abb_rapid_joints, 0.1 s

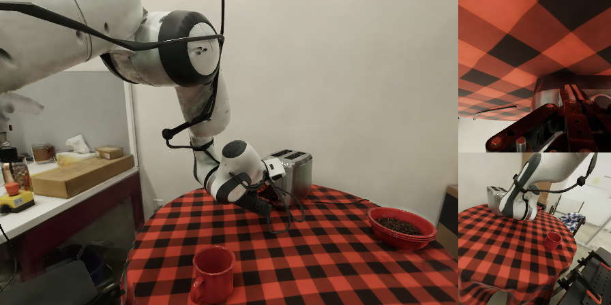R joints 10 63 4 -93 25 203 -19, 778 111 39, 69 3 -73, -4 100 0, 0. Camera 110 -308 424, 69 68 -25, 71 -71 0
MoveAbsJ [10.4,63.0,3.7,-92.9,25.1,203.1,-18.8], vmax, fine, tool0;
g_MoveTo 0.0;

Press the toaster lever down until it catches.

MoveAbsJ [15.4,49.1,-0.6,-106.3,30.6,195.2,-19.9], vmax, fine, tool0;
